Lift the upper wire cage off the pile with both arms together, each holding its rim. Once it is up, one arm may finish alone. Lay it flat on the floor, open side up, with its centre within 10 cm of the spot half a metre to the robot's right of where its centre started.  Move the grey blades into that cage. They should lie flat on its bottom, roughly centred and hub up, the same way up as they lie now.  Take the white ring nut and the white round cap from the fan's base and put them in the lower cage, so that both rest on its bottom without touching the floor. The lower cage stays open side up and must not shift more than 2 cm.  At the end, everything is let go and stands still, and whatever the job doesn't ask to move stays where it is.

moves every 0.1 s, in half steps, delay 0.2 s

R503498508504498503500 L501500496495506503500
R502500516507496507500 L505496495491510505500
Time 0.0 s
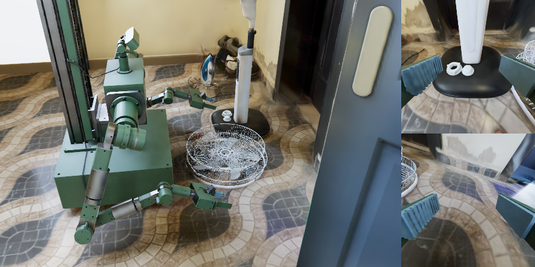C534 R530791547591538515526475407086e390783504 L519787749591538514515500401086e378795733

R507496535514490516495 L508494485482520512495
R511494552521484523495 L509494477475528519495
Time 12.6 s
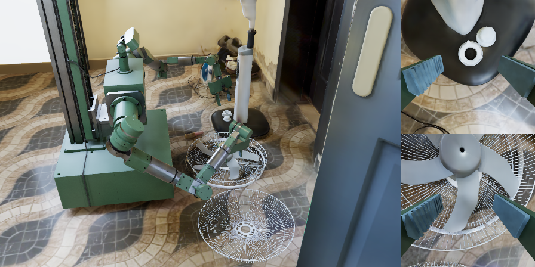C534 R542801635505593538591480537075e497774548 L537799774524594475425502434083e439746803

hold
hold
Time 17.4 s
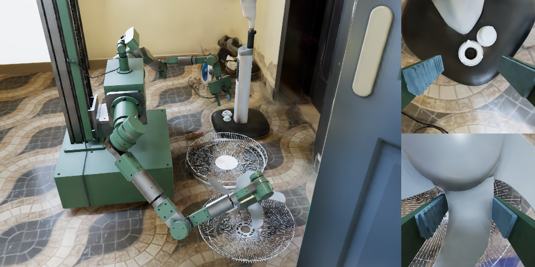C534 R558801544505592538590480539059e484768490 L537799774524594475425502434083e438746803

R510532435
R506526458
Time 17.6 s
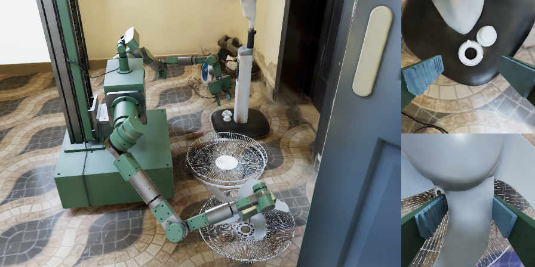C534 R560804534504592538590480539059e482767486 L537799774524594475425502434083e438746803

R504520476
R501508490
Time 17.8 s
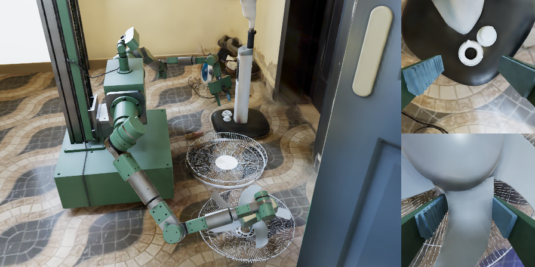C534 R561808528504592538590480539059e480766484 L537799774524594475425502434083e438746803

hold
hold
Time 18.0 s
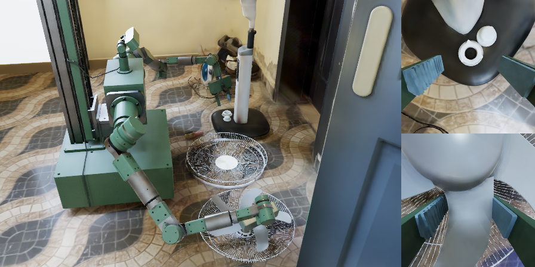C534 R561809526504592538590480538059e479766483 L537799774524594475425502434083e438746803

hold
R500506500
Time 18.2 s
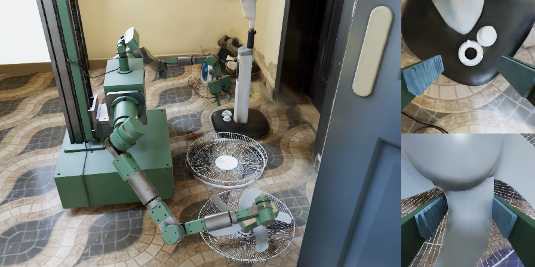C534 R561810526504592538590480538059e479766483 L537799774524594475425502434083e438746803

R498514500
R496526501
R494538501
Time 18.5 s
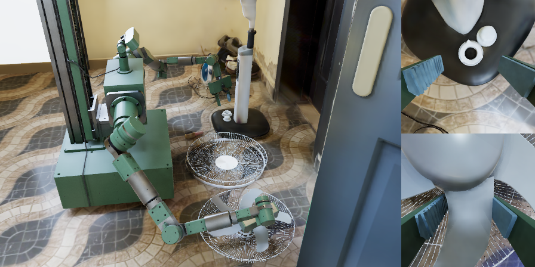C534 R561810526505592538590480538059e479766483 L537799774524594475425502434083e438746803

R496538499
R498536500
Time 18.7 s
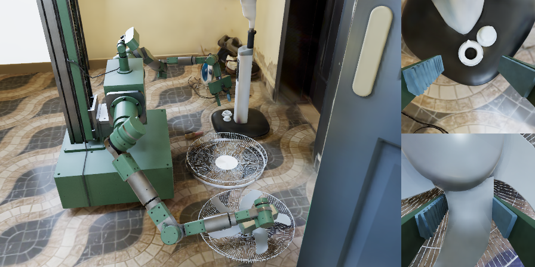C534 R561813526505592538590480538059e478767483 L537799774524594475425502434083e438746803

R498526502
R498518502
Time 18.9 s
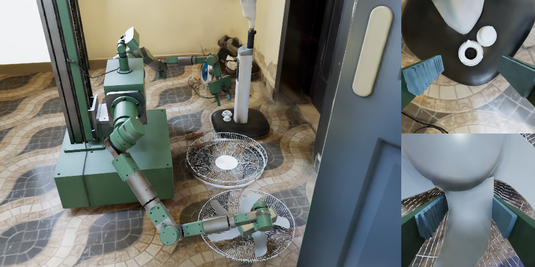C534 R560818525505592538590480538059e477768484 L537799774524594475425502434083e438746803

R500508500
hold
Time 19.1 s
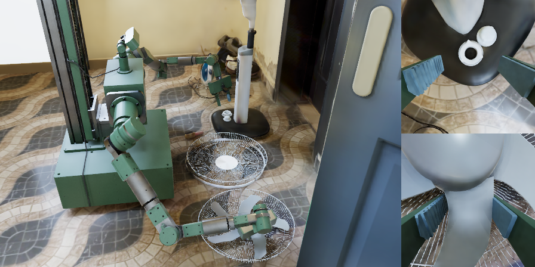C534 R560820525505592538590480538059e476769484 L537799774524594475425502434083e438746803

hold
hold
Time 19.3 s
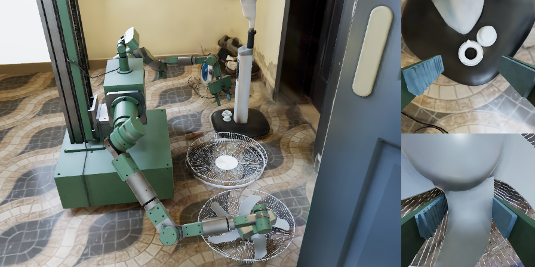C534 R560820526505592538590479538059e476769484 L537799774524594475425502434083e438746803

R500502500500498500516
R500500500500498500516
R500500500500500500511
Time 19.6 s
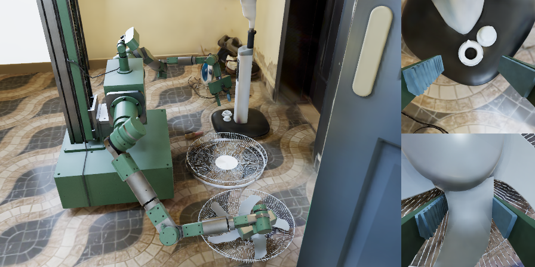C534 R560820526505592538590480538061e476769484 L537799774524594475425502434083e438746803

hold
hold
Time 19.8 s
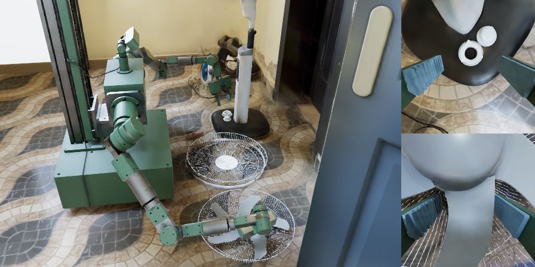C534 R560821526504592538590480539074e476769484 L537799774524594475425502434083e438746803

hold
R501494496 L502500498
R501488490 L505500497
R501470480 L507526491
R500452470 L510554487
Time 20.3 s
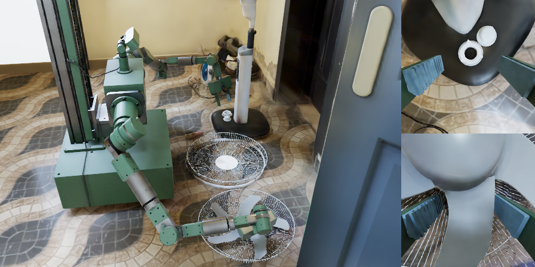C534 R560820525504592538590480538074e476769484 L537800774524594475425502434083e438747803

R504428456 L510558485500502502500
R504414446 L512550486
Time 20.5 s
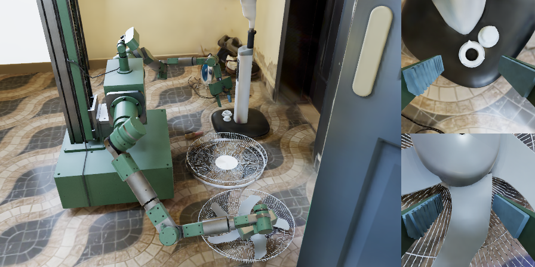C534 R560818524504592538590480539074e476768483 L538801774525594476426502433083e439747803

R506414444 L512542488
R506424446 L508534489
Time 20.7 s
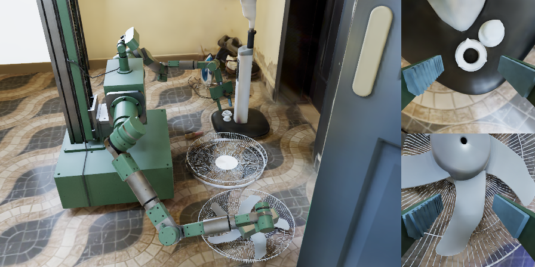C534 R560809518504592538590480539074e478764480 L539809772524594475425502434083e440750800

R506444460 L505524491
R504464474 L503516494
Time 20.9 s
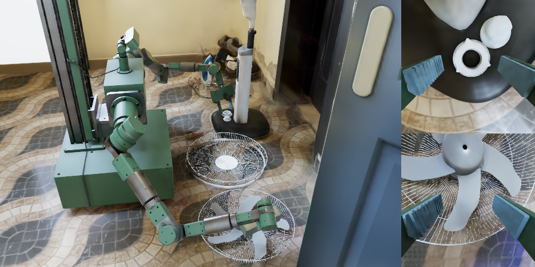C534 R561802514504592538590480539074e479761478 L540812771524594475425502434083e441752799

R501484490 L502506498500500500460
R500496498 L500502498500500500460
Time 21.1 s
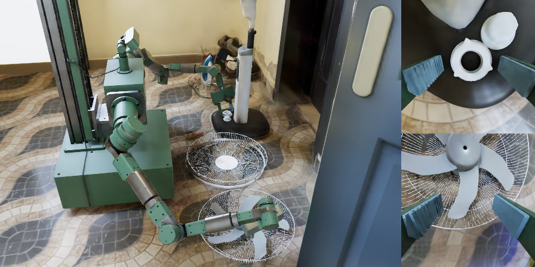C534 R561795508505592538590480538074e480758475 L541815770524594475425502434083e441753798

L500500498500500500460
L500500500500500500460
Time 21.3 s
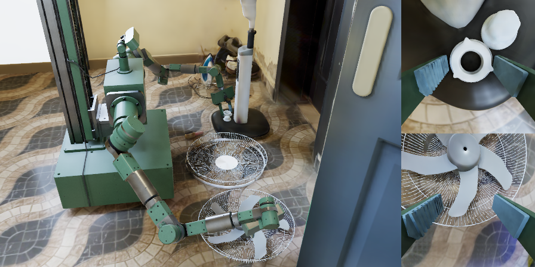C534 R561793508505592538590479538074e481757475 L541816770524594475425502434067e441753797

L500500500500500500460
L500500500500500500460
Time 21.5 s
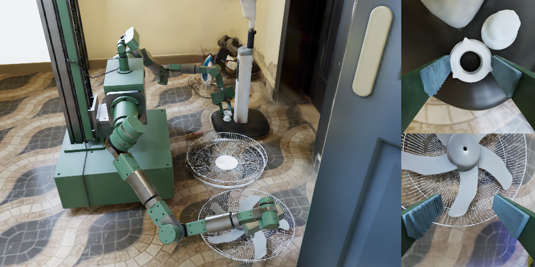C534 R561793508505592538590479538074e481757475 L541816770524594475425502434060e441753797

hold
hold
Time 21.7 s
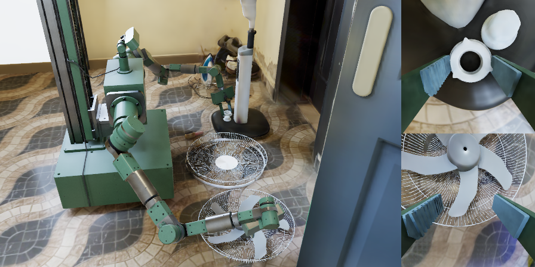C534 R561793508505592538590480538074e481757475 L541816770524594475425502434059e441753797

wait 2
L496492497
L493482495
L483466479
L475452464
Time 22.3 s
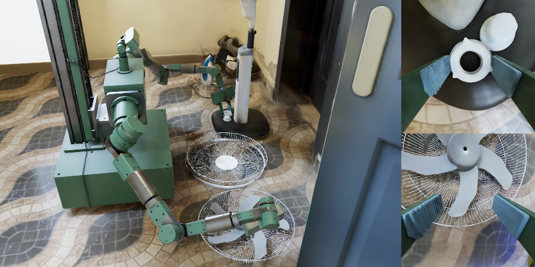C534 R561793508505592538590480538074e481757475 L541815769524594475425502434059e441753798

L475450434500504500490
L479450410500506500490
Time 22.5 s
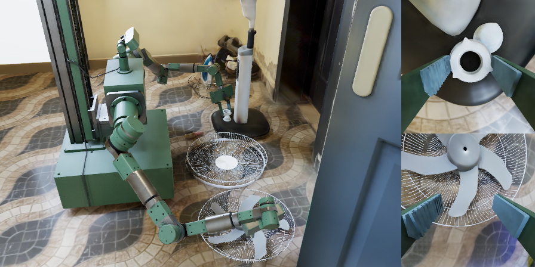C534 R561793508505592538590480538074e481757475 L539810766524594475425502434059e440753799

L488462389500506500490
L495472380500506500490
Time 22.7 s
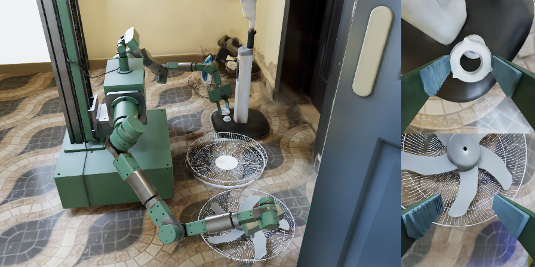C534 R561793508505592538590480538074e481757475 L536805759523594475424501435059e440753799

L500482375500508500490
L504488377500506500490
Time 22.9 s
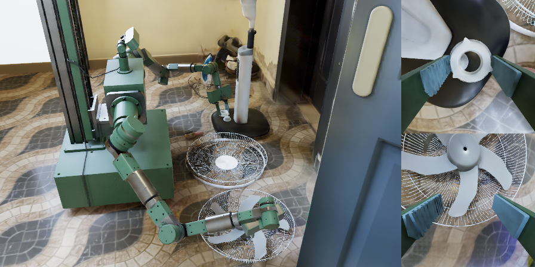C534 R561793508505592538590480538074e481757475 L535802747522594475423501436059e444754796

L504494375498506500490e551538429
L507496374498506500490e552538421
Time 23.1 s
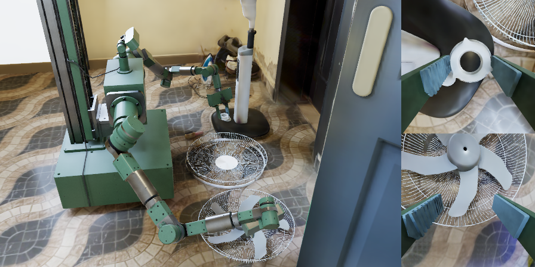C534 R561793508505592538590480538074e481757475 L535800734522594474422501438059e449757790

L507502374500504500490
L509504372500506498490
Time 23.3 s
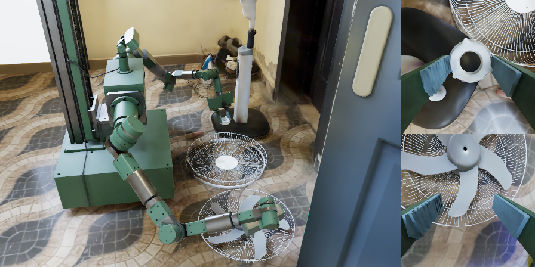C534 R561793508505592538590480538074e481757475 L535800720521594473420501439059e455761782

L509508374500506500490
L509510372500506500490
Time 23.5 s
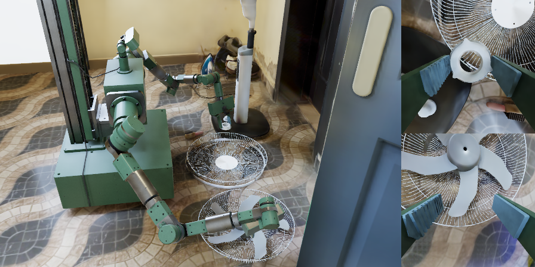C534 R561793508505592538590480538074e481757475 L536800707521594473419501441059e460764774

L510516374498506500490
L510522376498506500490
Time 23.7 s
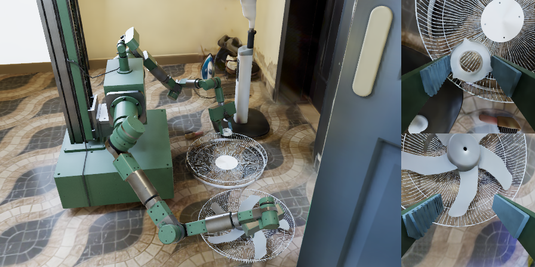C534 R561793508505592538590480538074e481757475 L537802693520594473418501442059e465766765

L510532376500506500490e522524392
L510538380500506500490e510526388
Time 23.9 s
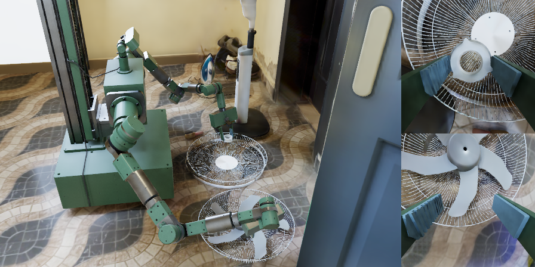C534 R561793508505592538590480538074e481757475 L538804680520594472417501444059e469767755

L507550398
L507560414498504500490
